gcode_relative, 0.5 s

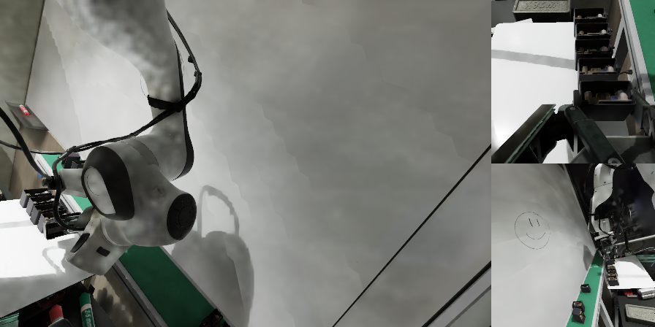R 333 -23 109, 2 77 -63, 100 -4 -2, 50. Camera 92 -425 511, 91 34 -23, 41 -79 45

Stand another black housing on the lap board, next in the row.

G91 G1 X0.2 Y9.2 Z-9.9 A-0.1 B0.0 C0.1 S10.2
